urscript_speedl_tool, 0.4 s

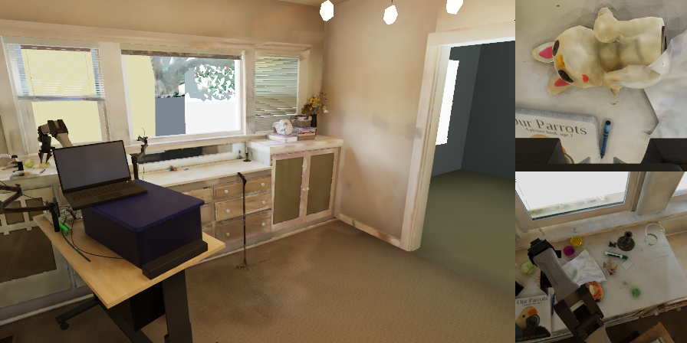R -1578 554 2215, -10 96 -25, 90 20 40, 25. Camera 617, 0 27 96, 100 0 0

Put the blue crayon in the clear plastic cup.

speedl(in_tool([-0.001, 0.002, 0.000, 0.00, 0.00, 0.00]), a=5)
rq_move(165)
